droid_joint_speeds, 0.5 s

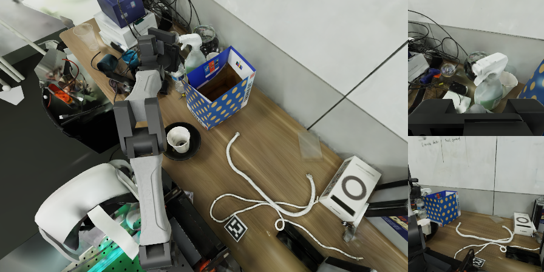R joints 58 155 128 2 28 12, 429 548 186, 82 42 -38, 46 -89 1, 26. Camera 136 2 784, 26 32 -91, 77 -63 0

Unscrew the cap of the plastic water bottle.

[-0.11, -0.17, -0.38, 0.31, -0.46, -0.17, 1.00]
